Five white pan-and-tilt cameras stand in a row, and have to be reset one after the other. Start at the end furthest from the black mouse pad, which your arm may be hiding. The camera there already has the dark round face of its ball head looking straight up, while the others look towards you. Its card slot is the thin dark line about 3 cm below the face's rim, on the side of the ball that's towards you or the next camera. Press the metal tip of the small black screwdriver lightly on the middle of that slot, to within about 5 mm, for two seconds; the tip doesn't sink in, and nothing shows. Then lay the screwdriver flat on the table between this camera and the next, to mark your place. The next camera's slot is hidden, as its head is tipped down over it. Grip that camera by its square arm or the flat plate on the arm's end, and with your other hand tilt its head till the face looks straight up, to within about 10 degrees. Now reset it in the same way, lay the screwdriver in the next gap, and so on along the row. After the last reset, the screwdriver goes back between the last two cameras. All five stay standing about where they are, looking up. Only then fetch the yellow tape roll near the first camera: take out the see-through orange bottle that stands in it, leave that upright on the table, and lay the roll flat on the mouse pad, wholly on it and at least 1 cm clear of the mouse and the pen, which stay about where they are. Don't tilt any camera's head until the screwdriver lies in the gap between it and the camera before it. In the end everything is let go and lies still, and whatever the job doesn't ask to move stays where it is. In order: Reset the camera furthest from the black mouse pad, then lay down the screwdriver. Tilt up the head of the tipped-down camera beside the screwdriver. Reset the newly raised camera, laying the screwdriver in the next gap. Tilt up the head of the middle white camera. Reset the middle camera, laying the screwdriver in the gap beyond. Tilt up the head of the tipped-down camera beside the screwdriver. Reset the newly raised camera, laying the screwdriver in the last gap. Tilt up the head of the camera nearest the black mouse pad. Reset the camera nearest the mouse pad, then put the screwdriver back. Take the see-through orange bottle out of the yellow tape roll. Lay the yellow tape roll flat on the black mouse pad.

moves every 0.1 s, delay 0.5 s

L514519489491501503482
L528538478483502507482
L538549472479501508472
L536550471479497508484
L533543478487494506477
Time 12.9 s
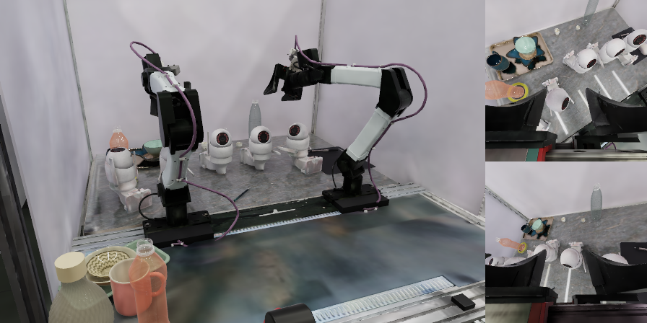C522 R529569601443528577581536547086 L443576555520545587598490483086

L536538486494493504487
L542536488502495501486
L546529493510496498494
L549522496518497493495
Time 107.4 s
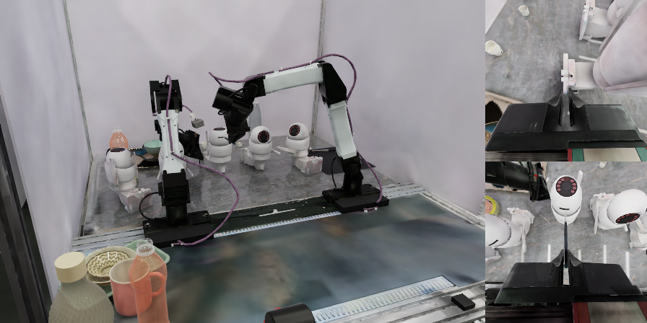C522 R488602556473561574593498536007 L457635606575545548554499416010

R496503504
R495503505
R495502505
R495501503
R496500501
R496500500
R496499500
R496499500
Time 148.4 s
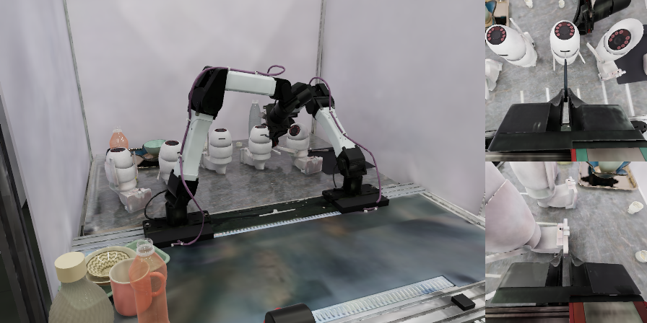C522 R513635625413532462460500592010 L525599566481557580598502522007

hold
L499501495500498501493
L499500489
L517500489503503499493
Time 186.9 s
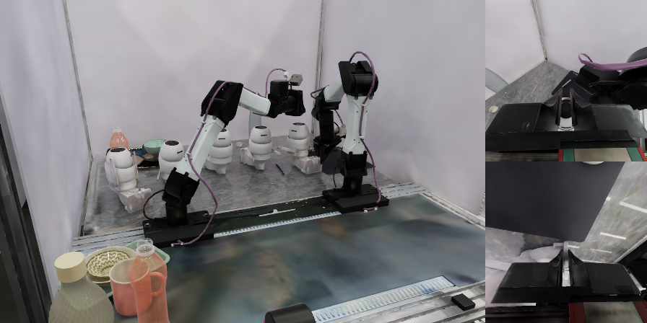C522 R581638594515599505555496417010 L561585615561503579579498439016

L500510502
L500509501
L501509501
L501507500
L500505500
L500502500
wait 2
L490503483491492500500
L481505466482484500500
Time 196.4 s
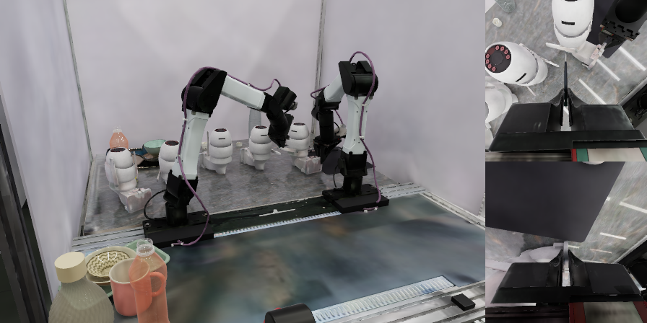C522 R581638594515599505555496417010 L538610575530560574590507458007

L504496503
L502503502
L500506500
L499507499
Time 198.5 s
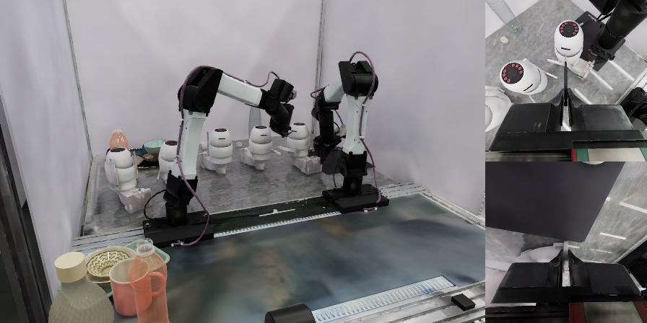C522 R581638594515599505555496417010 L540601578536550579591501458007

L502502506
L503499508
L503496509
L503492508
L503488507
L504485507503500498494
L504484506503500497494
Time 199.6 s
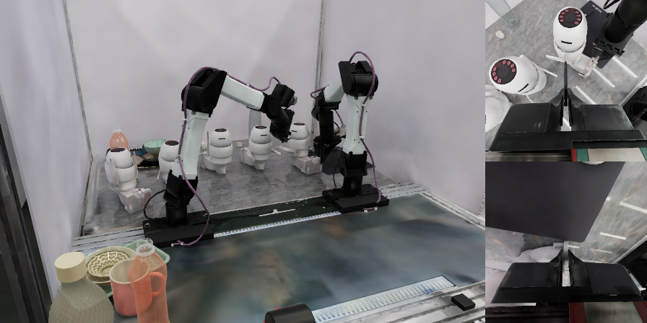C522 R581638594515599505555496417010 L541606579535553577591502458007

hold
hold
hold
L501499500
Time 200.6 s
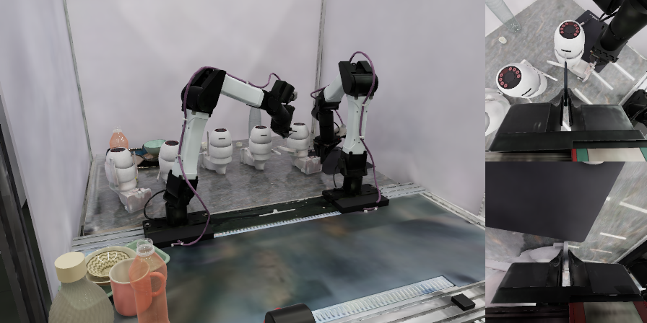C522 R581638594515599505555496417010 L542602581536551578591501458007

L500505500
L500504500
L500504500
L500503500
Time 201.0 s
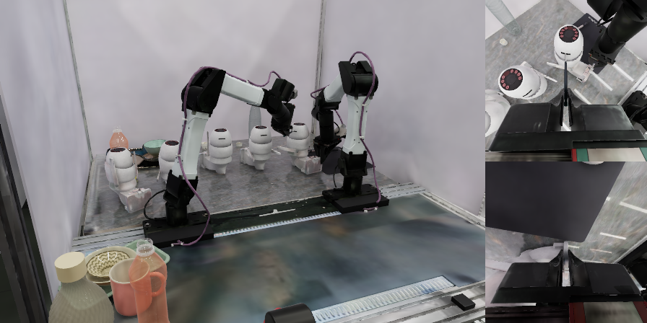C522 R581638594515599505555496417010 L542601582537550579591500458007

hold
hold
hold
hold
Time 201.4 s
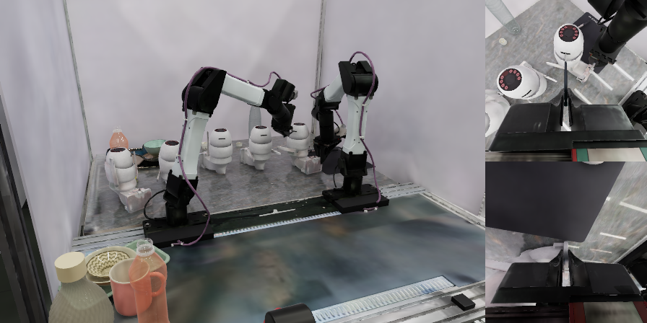C522 R581638594515599505555496417010 L542602582536551578591500458007

L501500501
L501500502
L501500502
L501500502
L501500502
L501500502
L501501502
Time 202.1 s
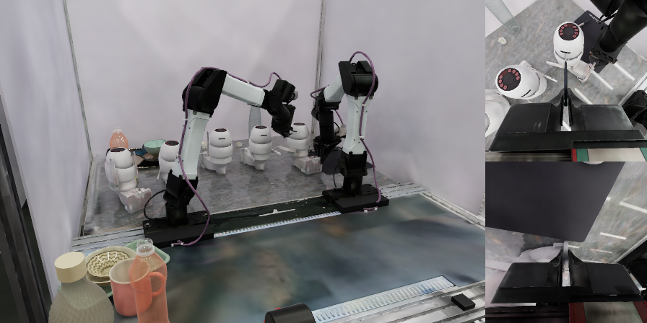C522 R581638594515599505555496417010 L542602582536551578591501458007

L501501502
hold
hold
hold
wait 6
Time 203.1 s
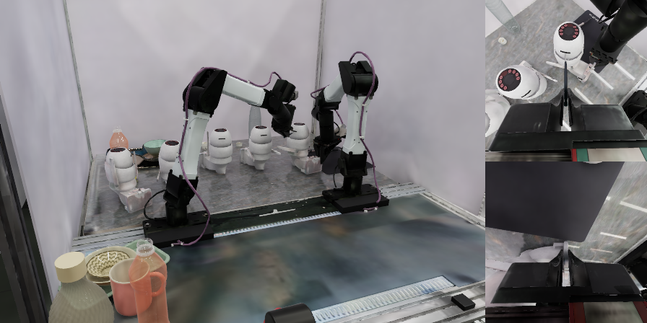C522 R581638594515599505555496417010 L542602582536551578591501458007

hold
hold
hold
hold
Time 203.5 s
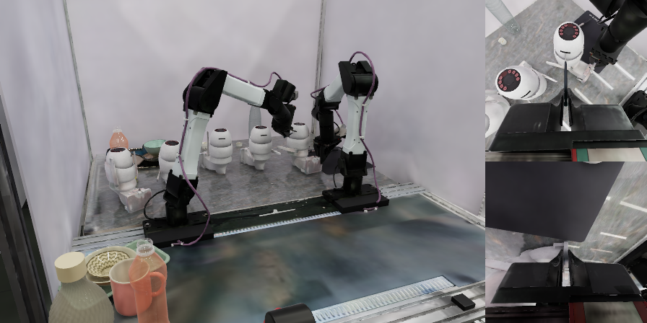C522 R581638594515599505555496417010 L543602582536551578591501458007

hold
hold
hold
hold
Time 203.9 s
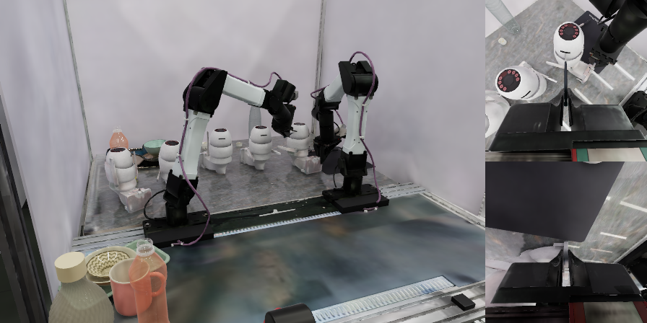C522 R581638594515599505555496417010 L543602582536551578591501458007

hold
hold
hold
hold
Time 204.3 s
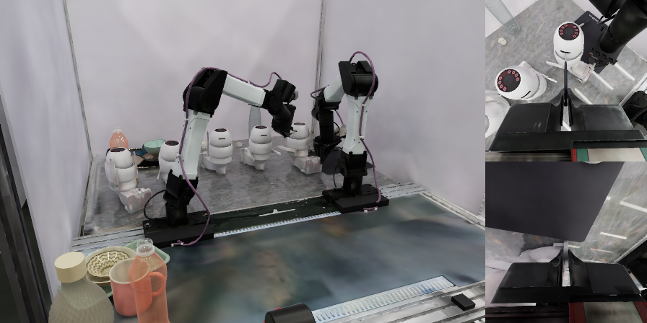C522 R581638594515599505555496417010 L543602582536551578591501458007

hold
hold
hold
L497499496
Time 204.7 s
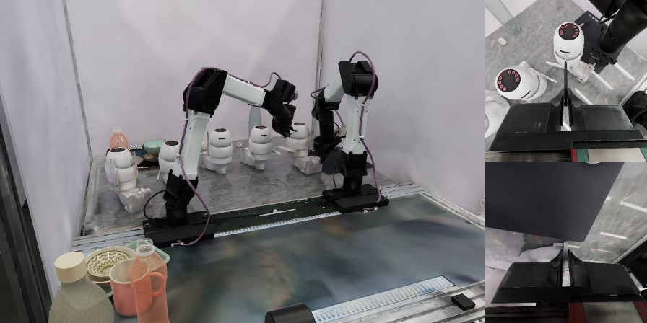C522 R581638594515599505555496417010 L543602582536551578591501458007

L494498492
L482503481498493503494
L470507470495486505494
L477514462494478507494
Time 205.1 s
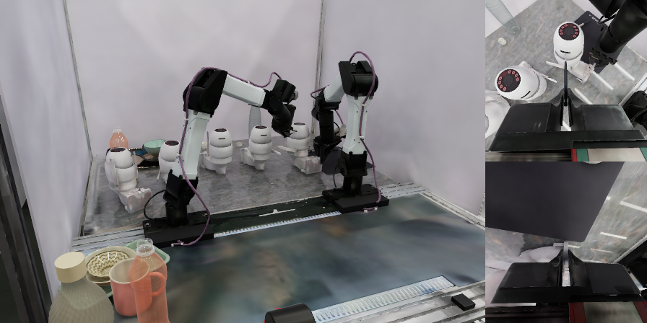C522 R581638594515599505555496417010 L543602582536551578591501458007

L489512460495473507494
R499500501500501500514 L510521462498475504494
R499500501500501500507 L522534470500478502494
R499500501500501500512 L513550483502476501494
L501556492504473501494
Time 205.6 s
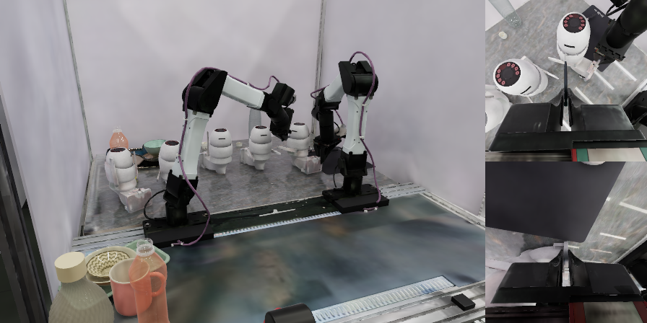C522 R581638594515599506556496417010 L538607580528555579594502465007

R500500498499501500508 L492540500511471499494
R500500498499501500505 L489524505517470497494
R504495500 L493510513520476497494
R508490503 L497503519520481497494
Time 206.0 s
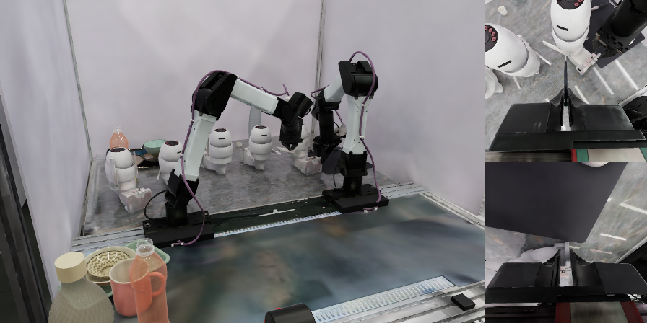C522 R581638595515599507556497417020 L547621570511558581599503484007

R511485505 L496497529516487498494
R513482507 L492493535512491499494
R514475501499492499500 L489490539508494500494
R515468494499485498500 L485489542506494501494
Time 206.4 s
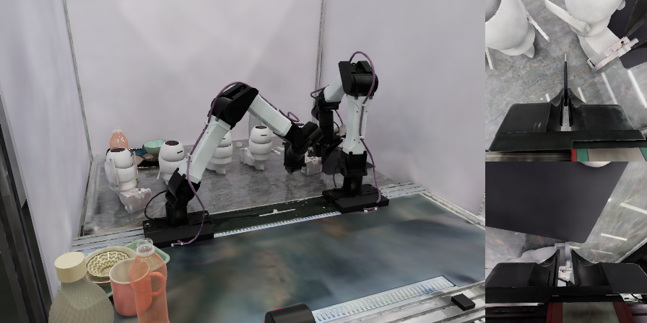C522 R581638595515599507556497417026 L545637571493552585600505505007

R516460492502476497505 L488492536505496502494
R518452493505470496505 L492497526503498503494
R518450494508466495508 L496501516502500504494
R517452494508465494505 L499502510501501504494
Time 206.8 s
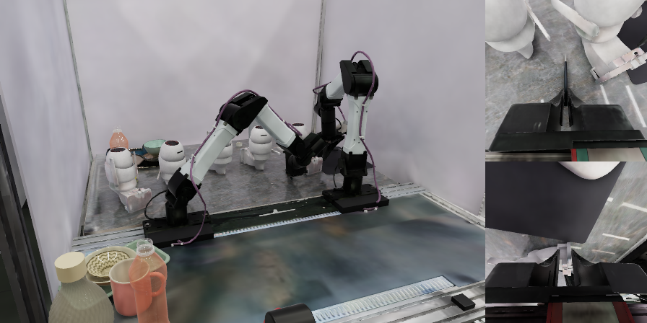C522 R584633598515599508554498416026 L545641579488545589599500514007

R515456491507464493508 L500500508500500503494
R514458490507463493505 L497502506499500504494
R511460488507463493500 L496502502498500504516
R508460486507463494500 L495502498498500505516
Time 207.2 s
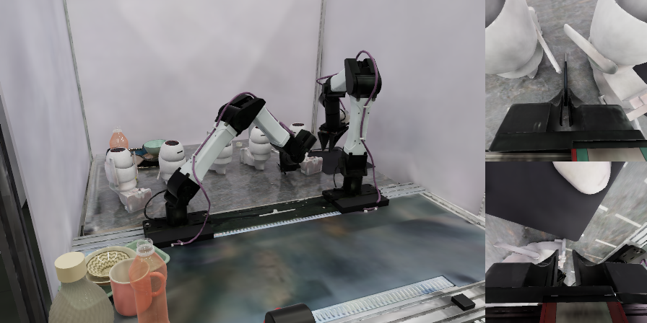C522 R589620598515597518574502433033 L540643591484541590598499518007

R504461485507466495500 L496502495498500505514
R502461486508469497500 L495503494498500506500
R501472491506478498500 L495503494498500506500
R500484495503485499500 L495503494497500506500
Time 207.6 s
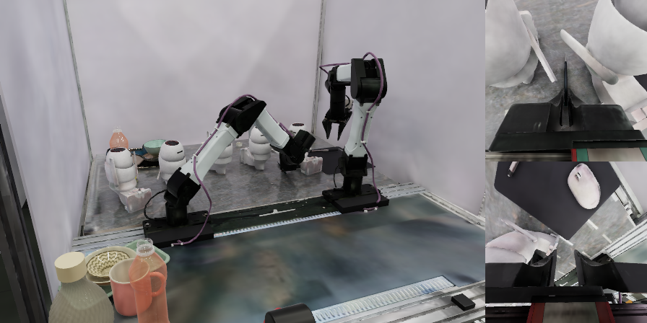C522 R593608595513594530591501459039 L541643594485540590598497518014

R499493498501491500500 L495503494498500505500
R499497500500494500500 L496502494498500505500
R499497502501496500500 L496502494498499505500
R499497503502497501500 L496502495498499504500
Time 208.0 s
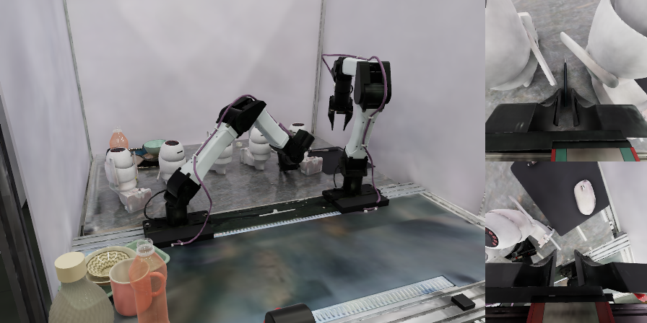C522 R594598591507592539598500483039 L541643595485540591598497518021

R499496503 L496502496498499503500
R499497503 L497502498
R500497503 L498502498
R500498503 L498502498
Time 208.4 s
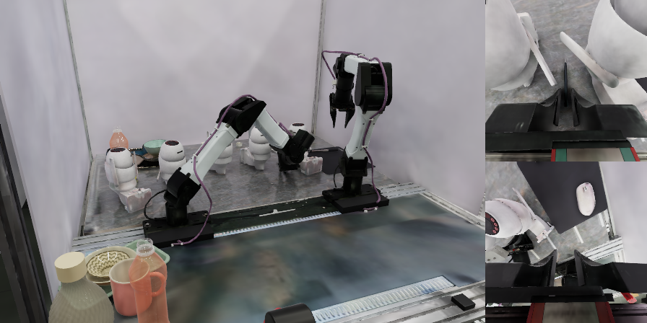C522 R594597590506592539599499487039 L541643594484540590598498518021

R500499502 L499502498
R500499502 L499502499
R500499502 L499502499
L499502499
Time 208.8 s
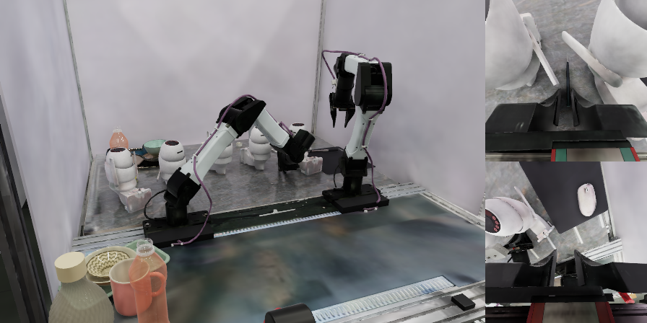C522 R594597590504592539599500489039 L540643594483541590598501518021

L499502499
L499502499
L499502499
L500502499
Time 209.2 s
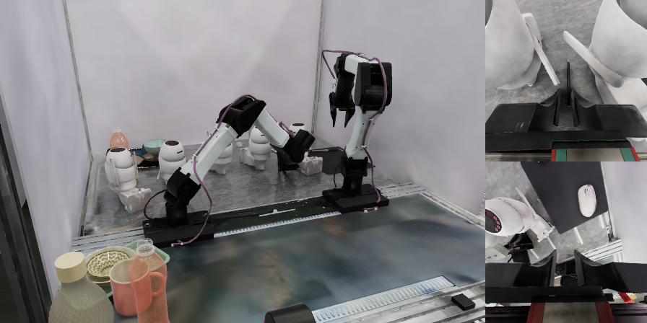C522 R594597591504592540599500489039 L540643594482540590598501519021

L500502499
hold
L500502499
L500502499
L499502499
L499502499
L499502499
L500498497
L501493495
L502490493
L503485492
L499476475496503506500
L494468458492506511500
L484456444488511516500
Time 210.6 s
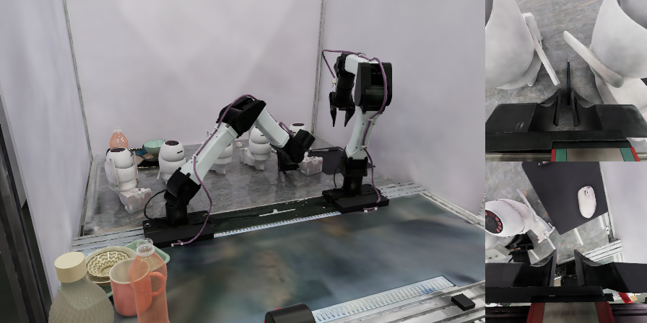C522 R594596591504591541599500489039 L540643594482540590598501519021

L477444440487514517500
L469432450487514513500
L463426461488513510500
L457426477491510504500
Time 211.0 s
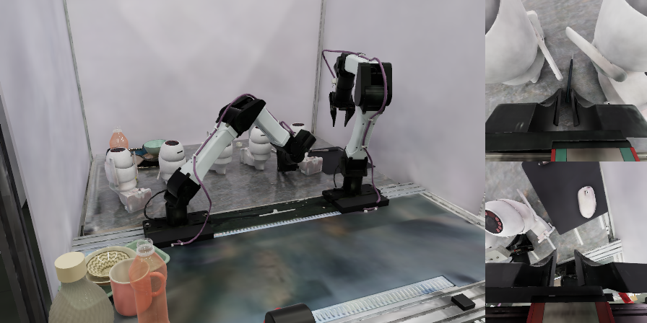C522 R594596591504591541599500489039 L537642588479544587598511518021

L452431489492507500500
L449434507496502494500
L449434522499497489500
L450435530503494486500
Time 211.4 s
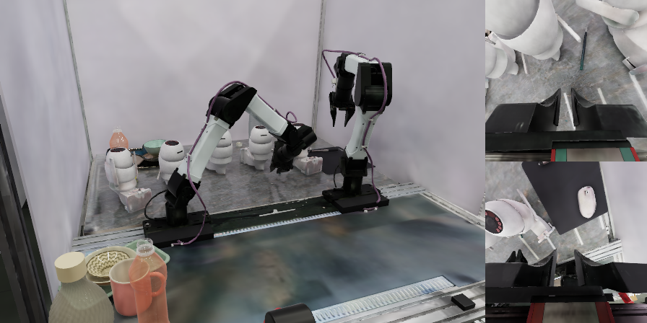C522 R594596591504591541599500489039 L526627568481556580594534498021

L453435533506493483500
L455433536510493482506
L456427538513492480506
L453425537516492481509
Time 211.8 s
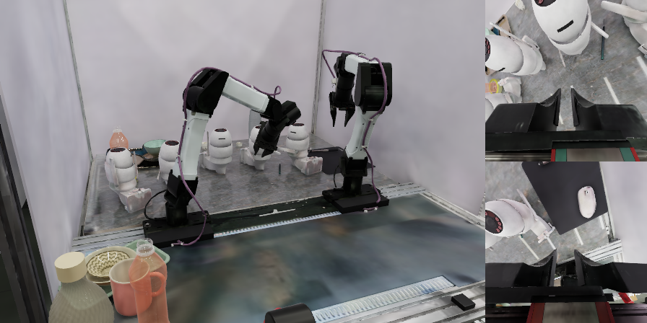C522 R594596591504591541599500489039 L510612567481563575594534495021

L449425535517491482505
L443432528517491485508
L440436523516491487505
L436443515514491489509
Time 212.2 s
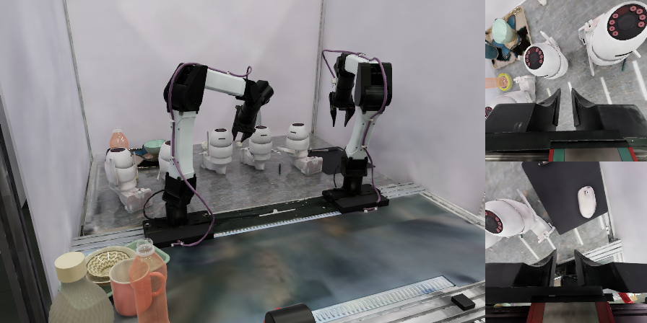C522 R594596591504591541599500489039 L490601575478566572596526506026

L434447510513491491506
L432454503512491493510
L431459498511491494506
L432465492510492495510
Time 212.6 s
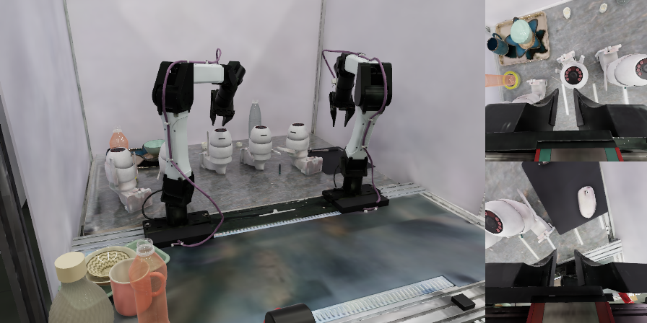C522 R594596591504591541599500489039 L470589581474565571596515522035

L432470488508492495506
L434476484508493496510
L435481482507494496506
L436483481508495497505
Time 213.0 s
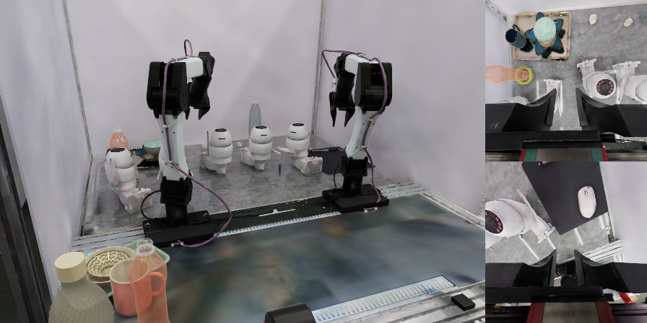C522 R594596591504591541599500489039 L446584580467568566593510536046

L435487480508495498500
L436491484508495499500
L437492489509496501500
L445494500509497502500
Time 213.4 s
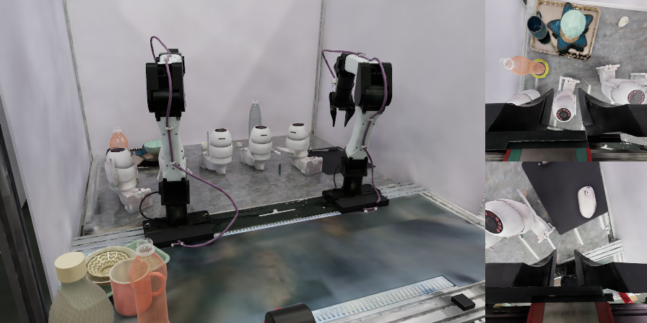C522 R594596591504591541599500489039 L419584570461573556586506551056

L451498510508499503500
L467494518509502505500
L477484522512503507500
L484474523514503509500
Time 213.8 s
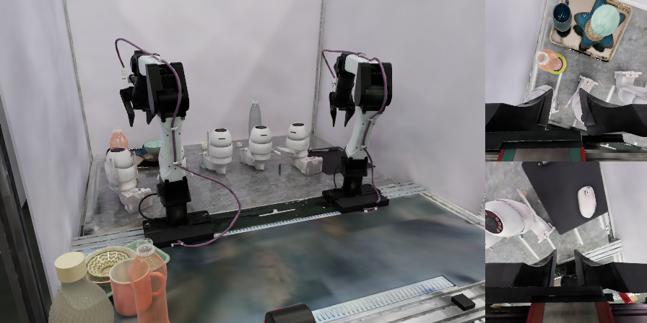C522 R594596591504591541599500489039 L401586560459576550579503561057

L485471522515503509500
L485472520514502509500
L485472520514502509500
L486473519513501509500
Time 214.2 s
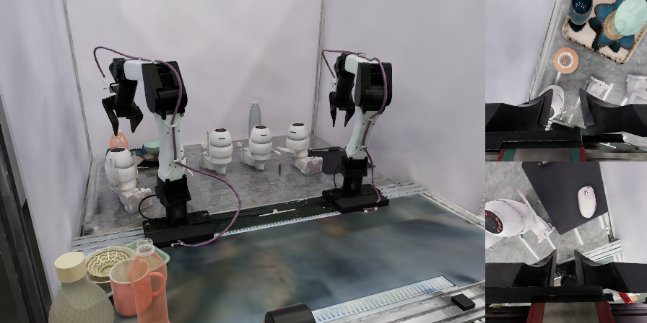C522 R594596591504591541599500489039 L393593557462581544577502563057

L487475516511501509500
L490477513510500508500
L492480510508500506500
L494485507506500504500
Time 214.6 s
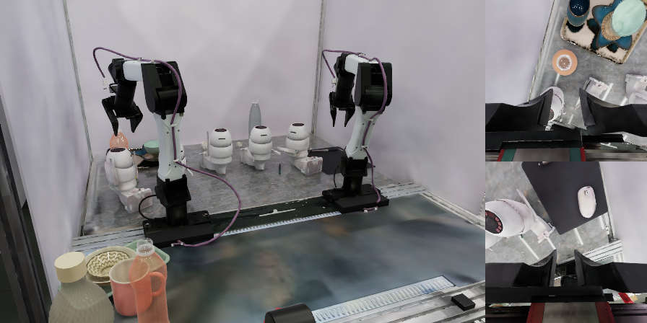C522 R594596591504591541599500489039 L392592558462579547578501562057

L496492505503500502500
L498499502
L500503500
L501504499
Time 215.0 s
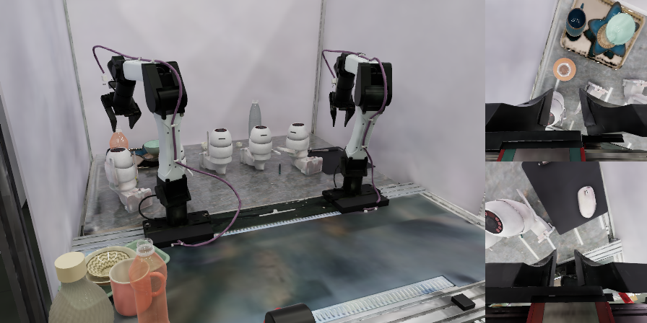C522 R594596591504591541599500489039 L390588561458574553579501562057

L500504499
L501504499
L501503499
L500504499
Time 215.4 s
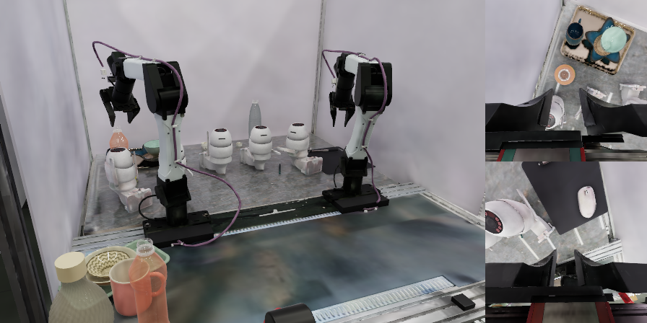C522 R594596591504591541599500489039 L389585562457571555579500562057

L501503499
L501503499
L501503499
L500503499
L501503499
L501503499
L501503499
L500502499
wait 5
L492507509501500501500
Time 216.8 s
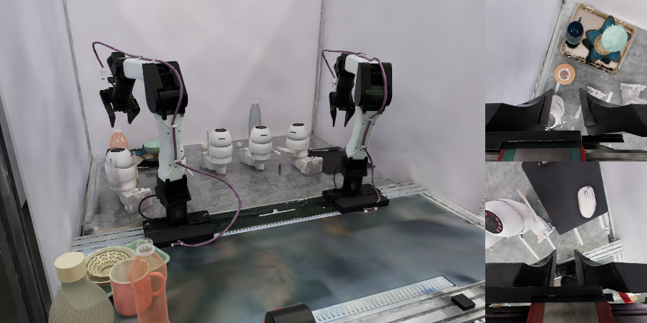C522 R594596591504591541599500489039 L389586562457572555579500561057

L485515518502499502500
L482520522
L481522523502499502500
L485520518
L488518513501499501500
L492513508501499501487
L495510505501499501487
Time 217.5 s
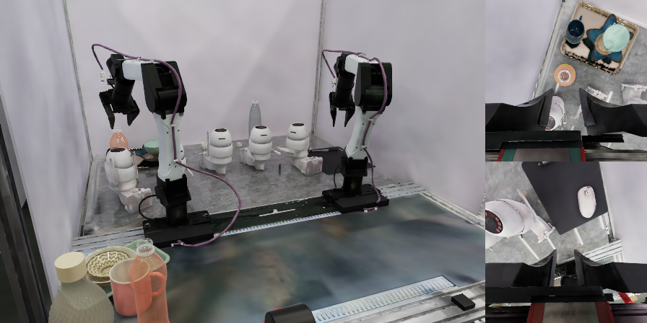C522 R594596591504591541599500489039 L387590565458573554579500562057

L497507503501500501491
L498506502
L499506501
L499507501
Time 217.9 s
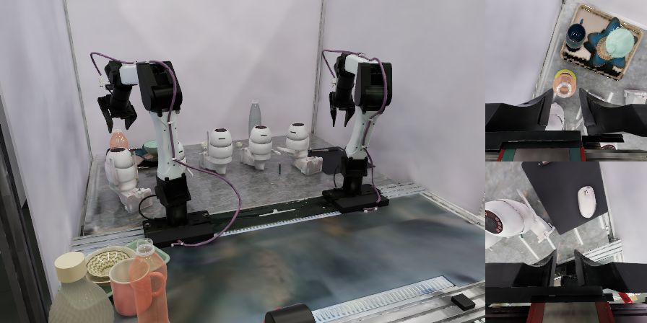C522 R594596591504591541599500489039 L383594569457573554579500562054

L499506500500500500492
L499503500500499500492
L499500500501499500494
hold
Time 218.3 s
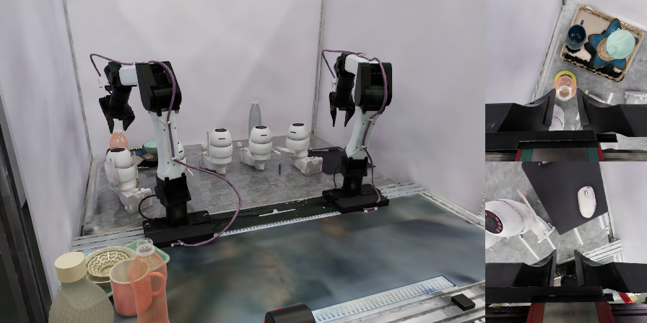C522 R594596591504591541599500489039 L383595570457572555579500562045

hold
hold
L501499499500500500462
L501500500500500500462
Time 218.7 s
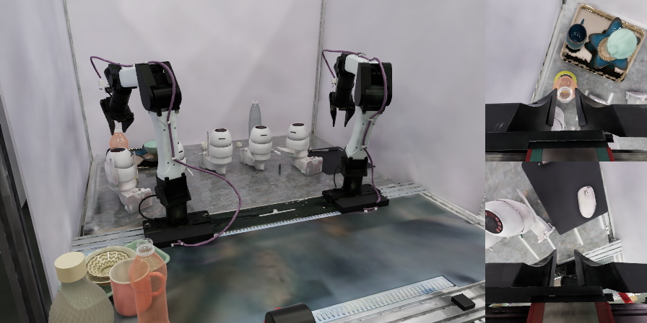C522 R594596591504591541599500489039 L383596570457572555579500562038

L501500499500500500466
L502500498499500500467
L502501498499500499468
L502501498499500499468
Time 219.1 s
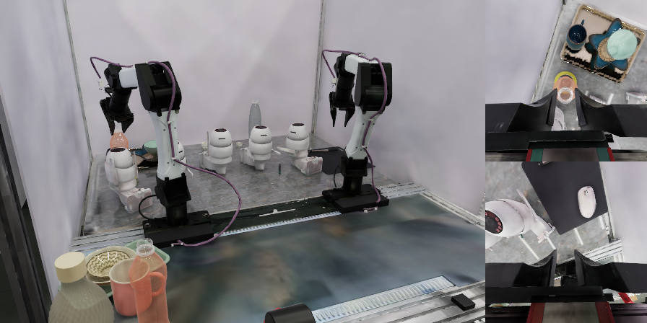C522 R594596591504591541599500489039 L382596570457572555579500562035

L503492496498500499490
L505483494497500498490
L507473493496499497490
L507463494496497497490
L513456504497498498490
L522456511497498498490
L533459522498503499490
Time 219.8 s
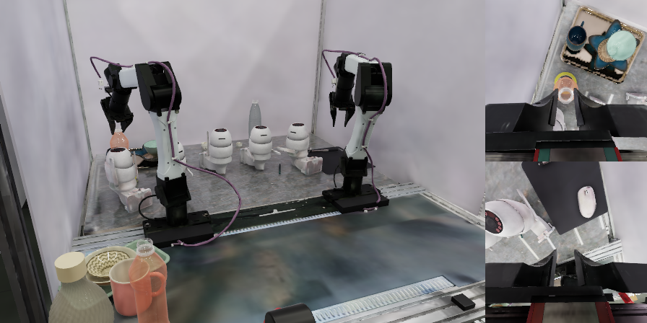C522 R594596591504591541599500489039 L383596570457572554579500562033

L541461529499507500490
L548473528499512500490
L552484525499515500490
L556495520498517499490
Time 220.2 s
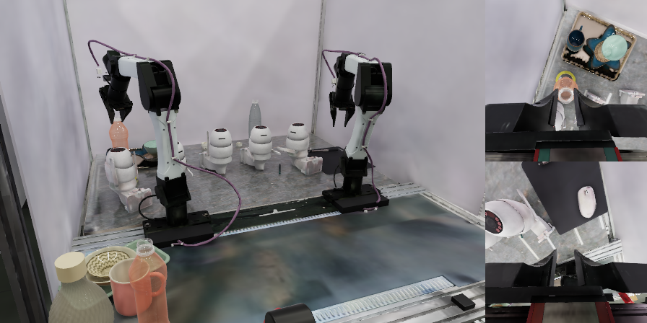C522 R594596591504591541599500489039 L385580571457572554578500562033

L558497521498519500490
L558495522500520501490
L560493523500522501490
L561492524501523500490
